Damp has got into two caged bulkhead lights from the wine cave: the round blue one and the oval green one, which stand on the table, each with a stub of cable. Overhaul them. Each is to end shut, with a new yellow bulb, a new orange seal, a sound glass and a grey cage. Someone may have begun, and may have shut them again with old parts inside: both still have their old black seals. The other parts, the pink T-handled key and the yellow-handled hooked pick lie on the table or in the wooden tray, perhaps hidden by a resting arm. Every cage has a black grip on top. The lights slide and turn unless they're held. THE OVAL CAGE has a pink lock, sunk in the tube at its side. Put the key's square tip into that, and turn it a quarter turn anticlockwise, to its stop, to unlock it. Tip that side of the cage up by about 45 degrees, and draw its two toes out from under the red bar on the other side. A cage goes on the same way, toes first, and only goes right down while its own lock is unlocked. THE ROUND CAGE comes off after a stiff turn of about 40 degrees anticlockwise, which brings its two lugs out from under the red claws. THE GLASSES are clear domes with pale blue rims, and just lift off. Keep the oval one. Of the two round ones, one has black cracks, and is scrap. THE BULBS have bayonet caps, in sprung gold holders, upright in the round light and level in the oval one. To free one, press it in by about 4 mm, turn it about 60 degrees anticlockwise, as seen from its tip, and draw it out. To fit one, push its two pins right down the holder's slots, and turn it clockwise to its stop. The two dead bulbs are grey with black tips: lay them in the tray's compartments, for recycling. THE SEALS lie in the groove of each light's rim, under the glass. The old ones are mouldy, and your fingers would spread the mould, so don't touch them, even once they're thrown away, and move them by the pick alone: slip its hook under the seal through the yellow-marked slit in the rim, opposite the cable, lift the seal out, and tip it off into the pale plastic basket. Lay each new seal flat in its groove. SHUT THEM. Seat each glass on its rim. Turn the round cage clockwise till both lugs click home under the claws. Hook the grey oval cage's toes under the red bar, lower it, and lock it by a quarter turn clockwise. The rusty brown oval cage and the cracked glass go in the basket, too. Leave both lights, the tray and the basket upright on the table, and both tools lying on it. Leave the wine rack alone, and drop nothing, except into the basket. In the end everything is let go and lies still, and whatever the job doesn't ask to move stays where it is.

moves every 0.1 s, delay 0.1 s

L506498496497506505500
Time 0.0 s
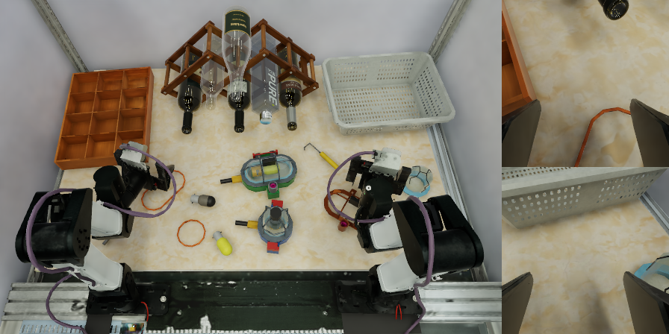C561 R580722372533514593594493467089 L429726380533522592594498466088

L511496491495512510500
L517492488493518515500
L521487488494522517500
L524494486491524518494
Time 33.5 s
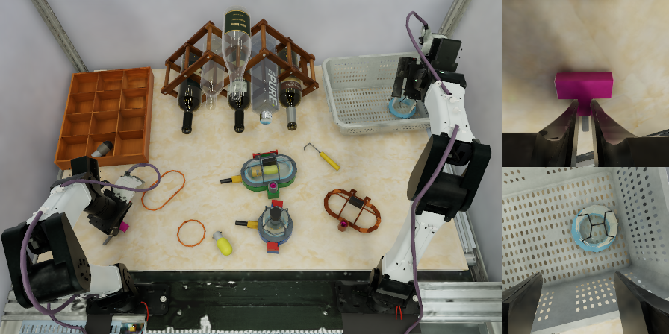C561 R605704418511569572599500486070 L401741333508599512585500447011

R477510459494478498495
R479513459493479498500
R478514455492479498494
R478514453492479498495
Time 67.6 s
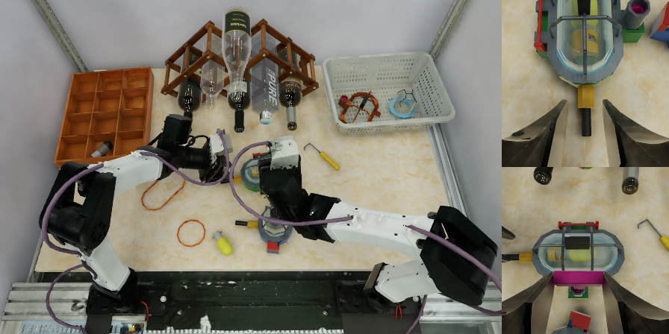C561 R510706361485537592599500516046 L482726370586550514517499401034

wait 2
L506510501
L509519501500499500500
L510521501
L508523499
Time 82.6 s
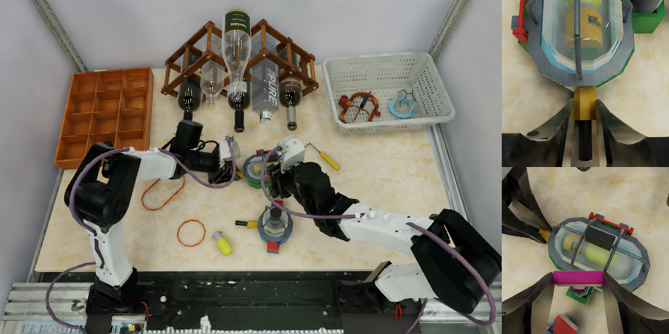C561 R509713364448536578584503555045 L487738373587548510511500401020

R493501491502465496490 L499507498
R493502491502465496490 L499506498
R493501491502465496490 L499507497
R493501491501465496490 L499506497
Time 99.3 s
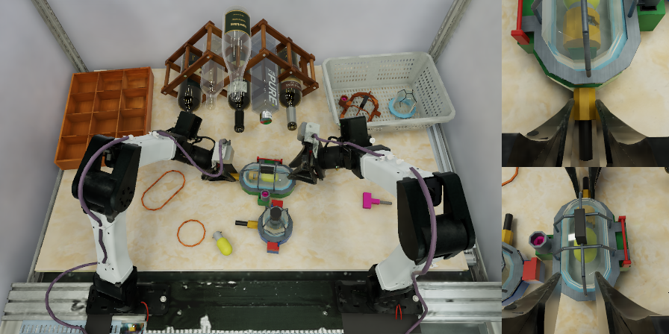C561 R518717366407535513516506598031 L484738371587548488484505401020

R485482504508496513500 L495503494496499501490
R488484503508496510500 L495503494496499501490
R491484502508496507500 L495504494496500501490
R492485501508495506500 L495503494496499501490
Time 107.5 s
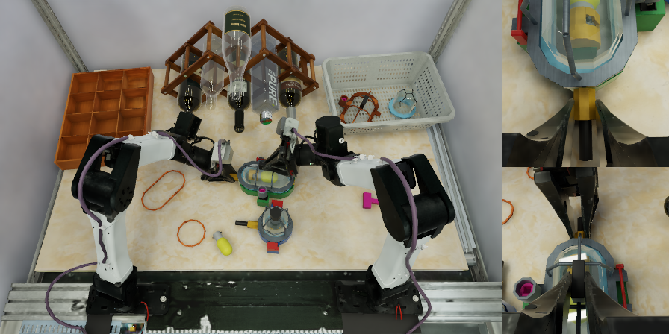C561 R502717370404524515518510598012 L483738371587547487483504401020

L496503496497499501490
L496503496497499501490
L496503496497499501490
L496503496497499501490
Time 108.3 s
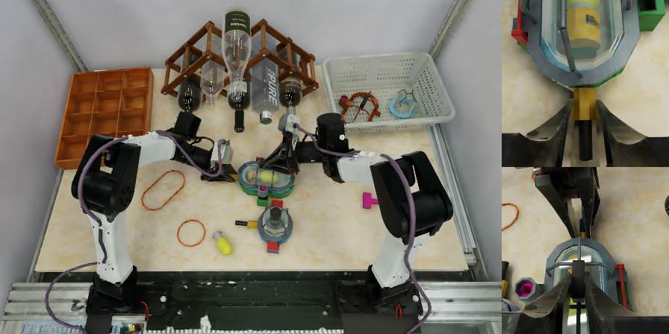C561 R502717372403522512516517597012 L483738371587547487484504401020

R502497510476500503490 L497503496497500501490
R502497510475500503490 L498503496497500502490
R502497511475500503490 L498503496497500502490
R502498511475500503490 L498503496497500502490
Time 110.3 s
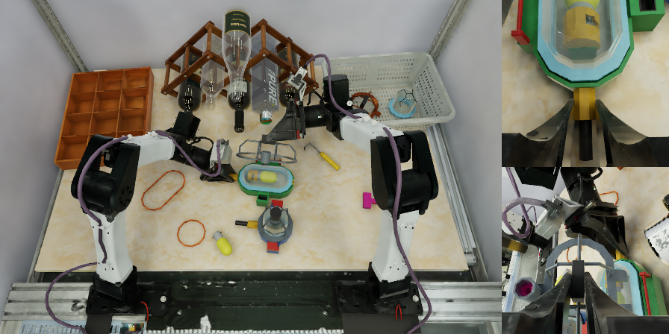C561 R505701382401511498507576565012 L483738371587547487484504401020

R499505495498502496490 L498503496497499502490
R499504496499502496490 L498503496497499502490
R499503497500502497490 L498503496497500502490
R499501499501502498490 L498503496497499502490
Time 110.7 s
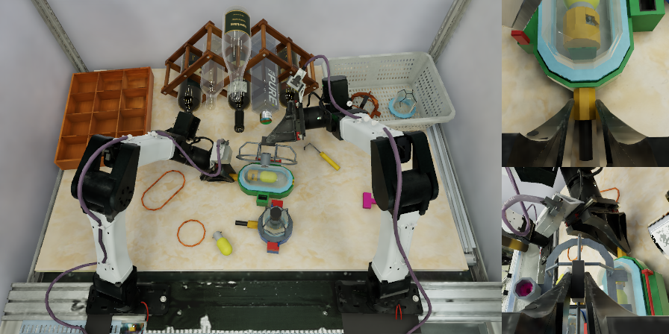C561 R504702381401513497508577564012 L483738371587547487484504401020

L498503496497499502490
R501498499 L498503496497500502490
R501499498 L498503496497499502490
L498503496497499502490
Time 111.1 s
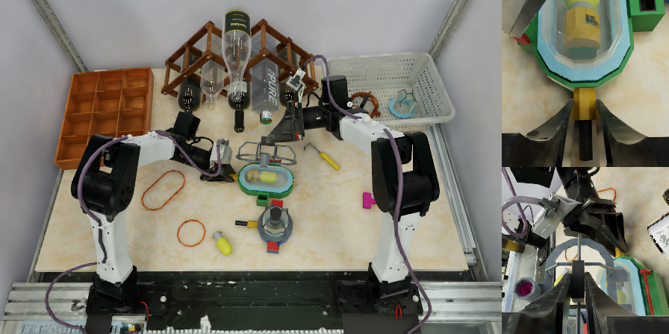C561 R504701381401514499511576564012 L483738371587547487484504401020

R500502500 L498503496497500502490
L498503496497499502490
L498503496497499502490
L498503496497500502490
R515497500502505498490 L498502496497499502515
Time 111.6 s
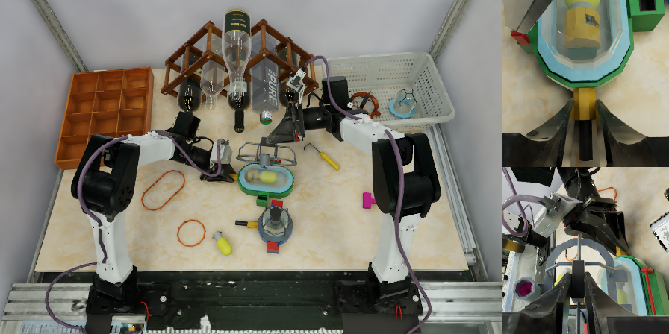C561 R504702381401515499511576565012 L483738371587547487484504401020

R529494499505509496490 L498500496497499502515
R536492498506511495490 L498499496497500502514
R544487500508513494490 L499498497
R547489501509514493490 L499498498
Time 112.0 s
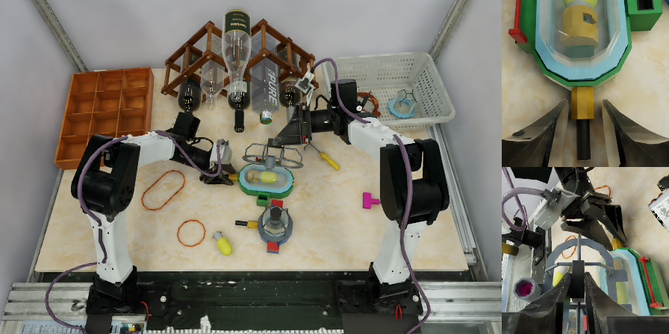C561 R510700380402517506517573567012 L482739370587547486484502401033

R547495498507514492490 L500498500
R549499497506514491490 L498488501
R549501497506515491490 L496479501
R549502496506514491490 L495471502
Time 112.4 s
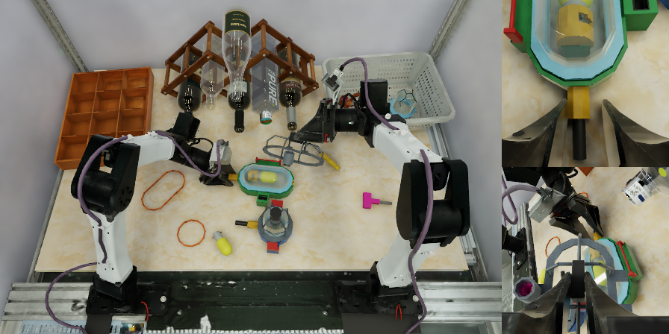C561 R524695380405522523531564571012 L482739369587548485483500401033

R549505495506514492490 L493459505
R549505496506514492490 L491447507503499501500
R548507496506514492490 L491438510505499500500
R548507496506514492490 L502436510507499503506
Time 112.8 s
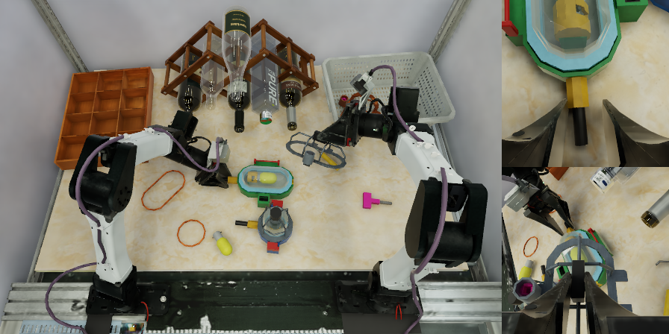C561 R539694379412526539546555570012 L479736367584552483484493402033

R548506496507514492490 L513440509509500507506
R547506496507514492490 L520447507509500510505
R548506496507514492490 L530455504508500512519
R548506497507514492490 L535461504507499512519
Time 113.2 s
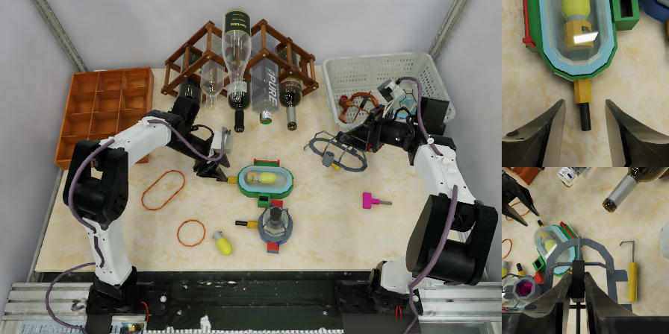C561 R554695378421528554561545566012 L480726369578561483483495402042

R548506498507513492490 L535465505507497512513
R548509498507513492490 L535470506507496512517
R548512498508513492490 L534476507506496513516
R548514498508513492490 L533482507505495513512
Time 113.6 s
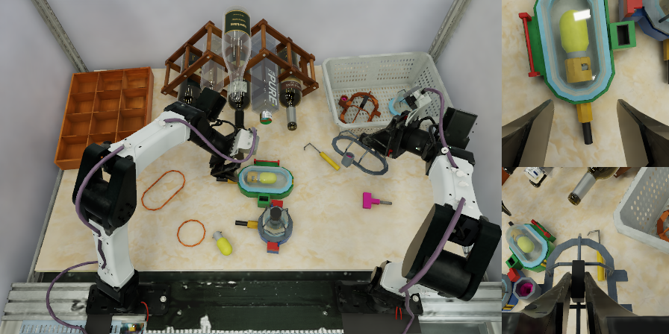C561 R568696377432529567573536559012 L490721367567573484480497402068

R548517499509513491490 L530486507505495514500
R548518501510513491490 L526486505505495513500
R547520502511512490490 L524483506505495513500
R535514503509509492490 L518482506505495508500
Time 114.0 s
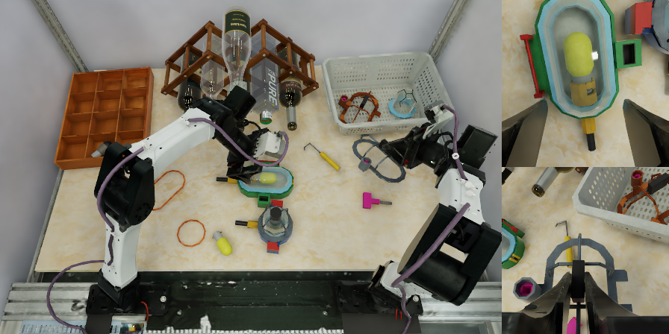C561 R582702375444528578582528550012 L498722367553584486480496402074

R535516505509508492490 L512482506504496503500
R536521505508509492490 L506482504503496499500
R542530503508511493490 L507481507503496497500
R534526502506509495490 L510480508504497495500
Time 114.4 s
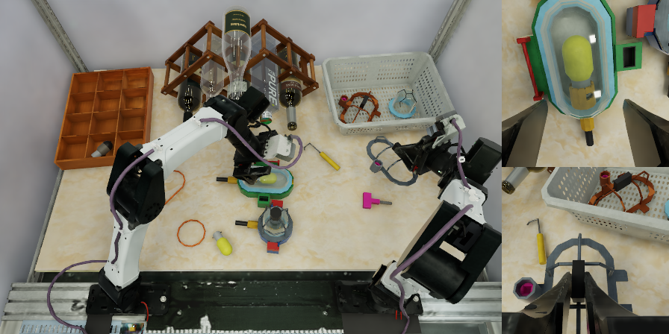C561 R591706374453525585588518544012 L499722366544589487481495402074

R531524504506507495490 L512479509504497494500
R526520505506506495490 L511481508504498494500
R525521504505506495490 L509485506503499495500
R518524502503505498490 L507490503502499496500
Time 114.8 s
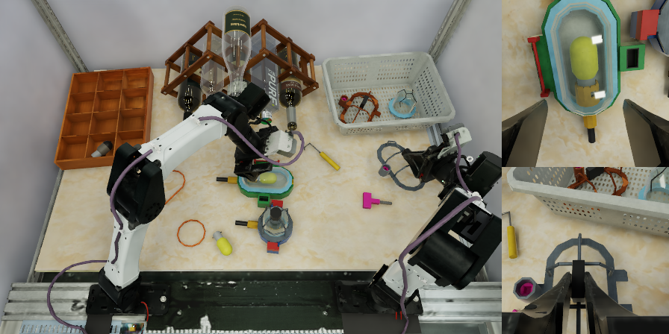C561 R599713374460523589592512538012 L500719368546588490484497401074

R513521502502503499490 L505492502502500496500
R509519503 L504494501502500497500
R508517502 L503494500501501497500
R507513501 L502495498
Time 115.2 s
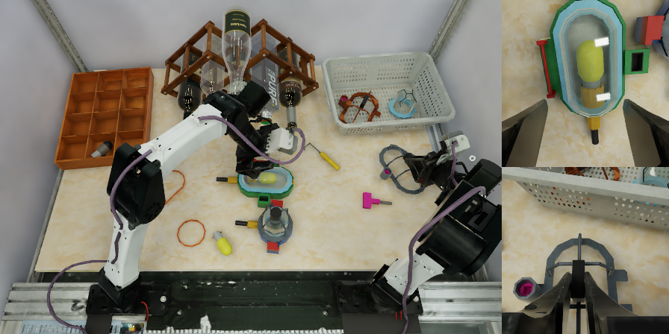C561 R601719375462521590592509537012 L501719369547588492485499401074

R506513500 L501495497
R506514500 L500496497
R505517499498502502490 L500497498
R505518499498502502490 L499500498
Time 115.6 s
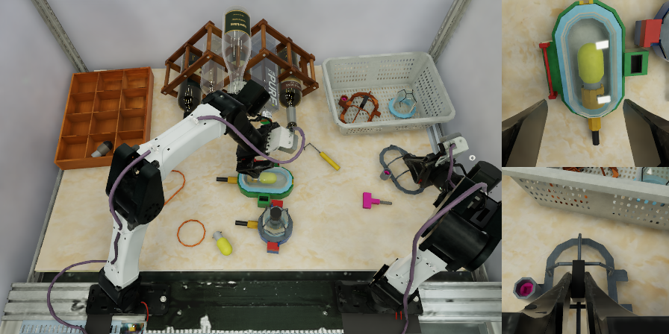C561 R601721375462521590593507537012 L502717369549587492485499401074

R505515499498502502490 L498503498
R505512499499502502490 L498505498
R506510499499502502490 L498504499
R505509499498502502490 L499502500
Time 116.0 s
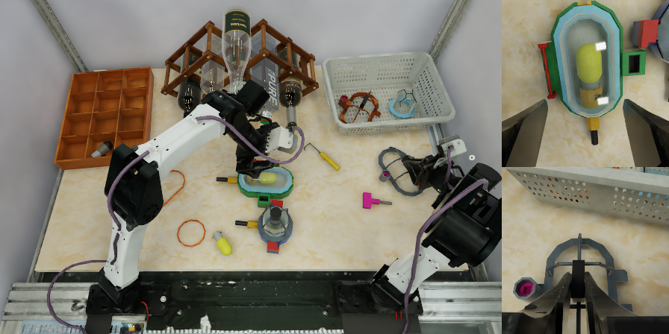C561 R601723375462521590593507537012 L502717368549587491485499401074

R505509499498502503490
R505509499498502503490
R504508499498502503490
R503504499
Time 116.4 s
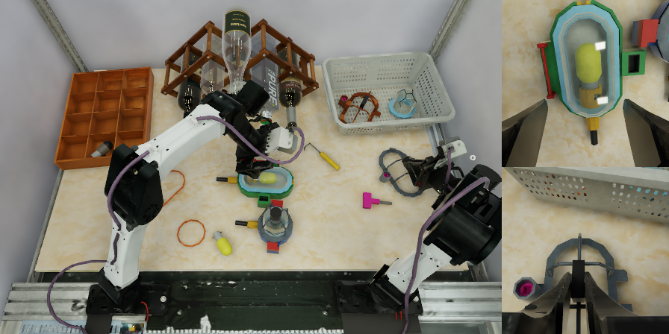C561 R602724375463521590593509536012 L502717368549587491485499401074

R501500500
hold
hold
R500499500500500499519 L508511498501496501500
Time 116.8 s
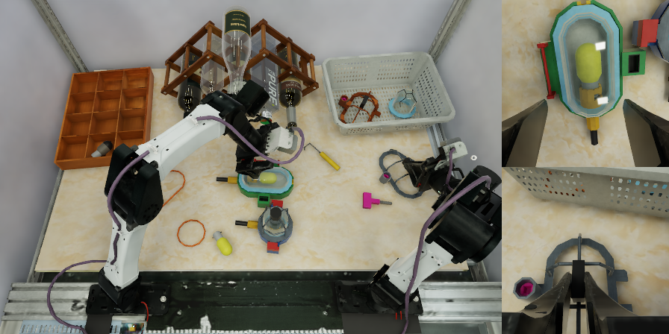C561 R602725375463521591593510535012 L502717368549587491484499401074

R500500500500500499519 L517521495501492500500
R500500500500500499518 L518527494501491500500
R500500500 L517525497502492500500
R500494500 L512519506503493499500
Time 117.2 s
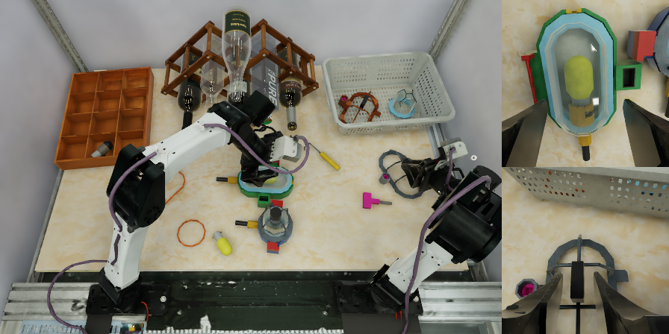C561 R602725375463521591593510535029 L505724365549587490487497401074

R500488500 L507519510504494499500
R501478499 L504515509503495500500
R502471498 L502513507502495502500
R503471498 L502507507502496502500
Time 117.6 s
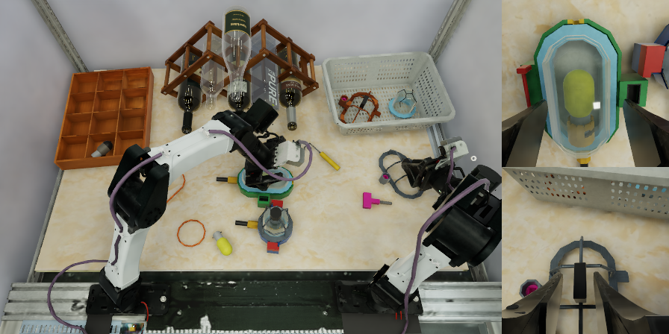C561 R602722374463521591593510535030 L507728365551586493489499401074

R505476495 L501506505501496502500
R503484491 L500506504501497502500
R502489490 L500507504501497502500
R500489491 L500507503501498502500
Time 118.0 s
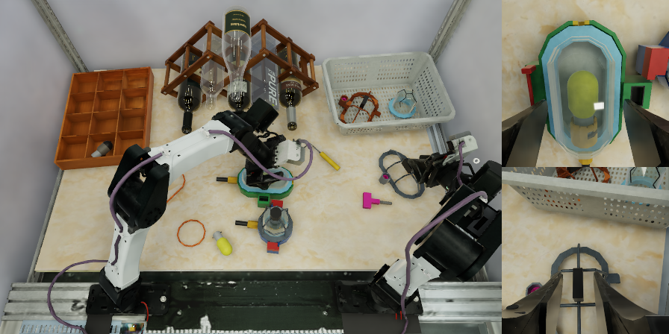C561 R604716373466522592594509533030 L507728366551586495491500400074

R499487493500497500500 L500506502
R499486494501496500500 L500506500
R499485494502496500500 L499506499
R499485494502496500500 L499505499
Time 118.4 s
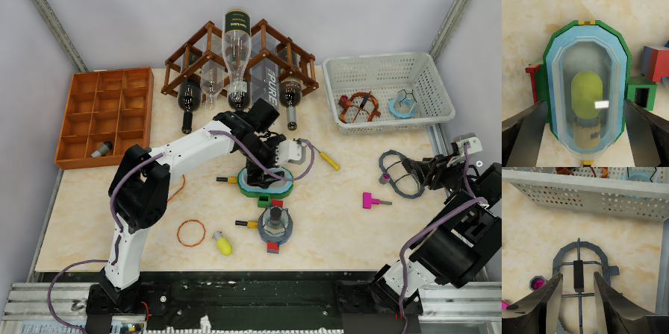C561 R605715371467523591594511531030 L507729367550587497492501400074

R497488496502496500500 L500502499
R496489498502496499500
R496490500502496499500
R497490500502496499500
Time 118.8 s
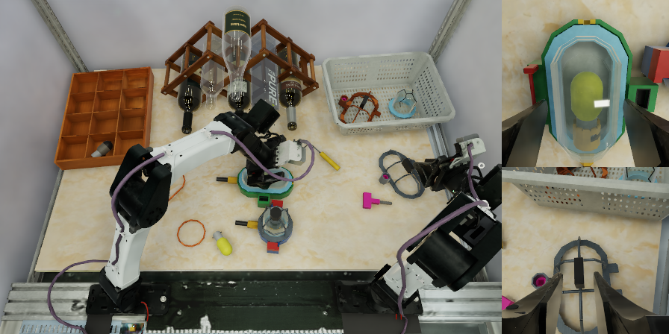C561 R605714369467523591594511531030 L507729367550587497492501400074

R497490500502496499500
R497489501503496499500
R497491501502497499500
R498494500
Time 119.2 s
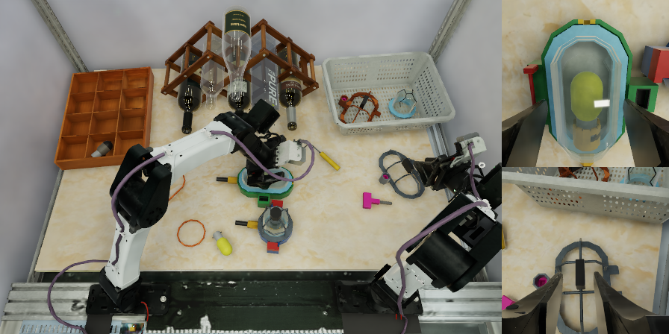C561 R605712369465522591594510533030 L507729367550587497492501400074

R498498500
hold
hold
hold
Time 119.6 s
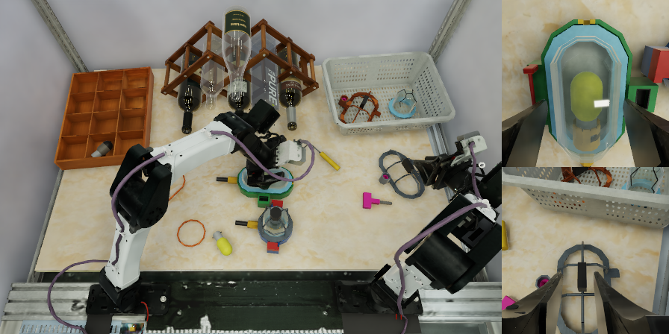C561 R605711369464522591593510535030 L507729367550587497492501400074

hold
L500500500499500500460
L500501499499500500460
L500500500499500500460
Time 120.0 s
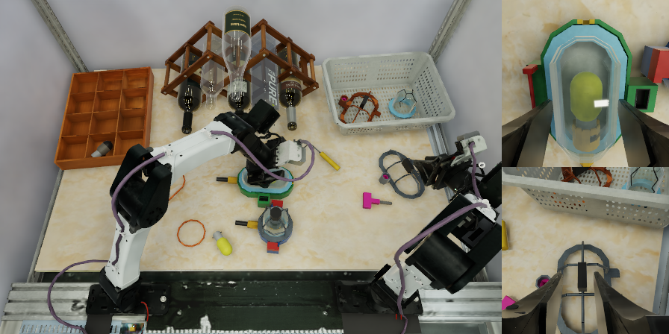C561 R605711369464522591593510535030 L507729367550587497492500400063

L500500500500500500460
L500500500500500500460
L500500500500500500460
L500491500
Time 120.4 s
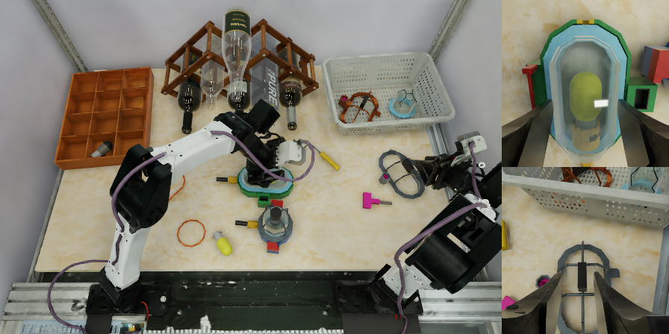C561 R605711369464522591593510535030 L507729367550587497493500400063

L500481500
L500465500
L500450501
L501455501
L500468500
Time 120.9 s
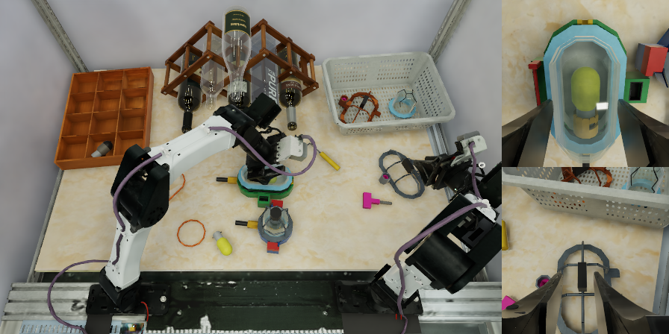C561 R605711369464522591593510535030 L507723367549587496493499400063

L497484497
L498488497
L500487500
L502486501502500498490
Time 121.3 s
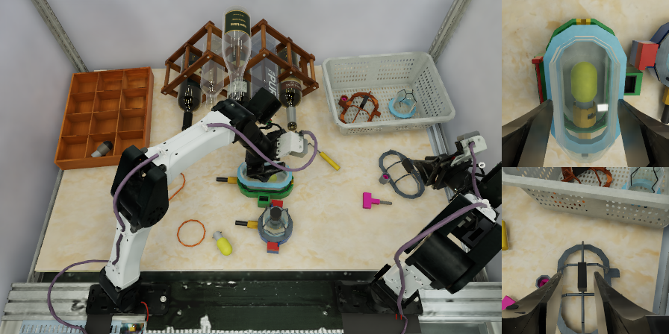C561 R605711369464522591593510535030 L507720366548588495493498400063

L502486502502500497490
L502486502502500497490
L503487503502500497490
L502489502502500498490
